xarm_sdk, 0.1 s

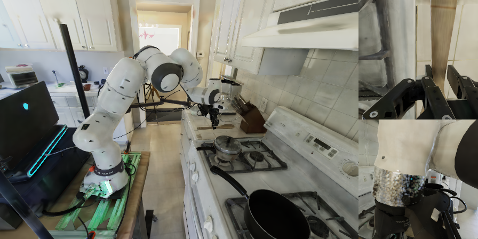R 579 375 90, 14 7 -99, -13 99 5, 27. Camera 306 -519 614, 2 88 -47, 100 -1 3
arm.set_servo_cartesian([579.3, 374.7, 90.3, 177.2, 8.7, -173.0])
arm.set_gripper_position(260)

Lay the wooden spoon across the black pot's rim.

arm.set_servo_cartesian([580.6, 366.9, 98.7, 177.2, 8.8, -173.1])
arm.set_gripper_position(0)
